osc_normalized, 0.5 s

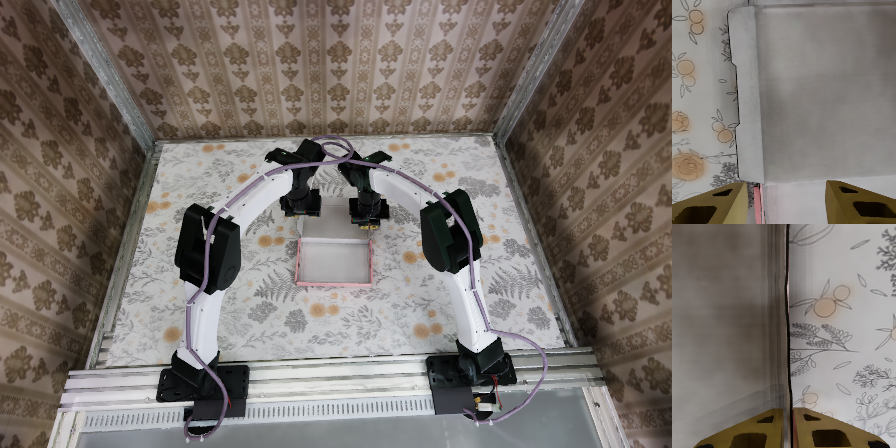R 383 -101 48, 0 -8 -100, -5 -100 8, 2. L 395 71 99, 16 -9 -98, -8 -99 8, 30. Camera -146 25 935, 52 -3 -86, -5 -100 1

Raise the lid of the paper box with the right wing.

[0.000, 0.000, 0.000, 0.000, 0.000, 0.000, 1.00, 0.111, 0.027, -0.007, 0.060, 0.036, 0.016, 0.35]
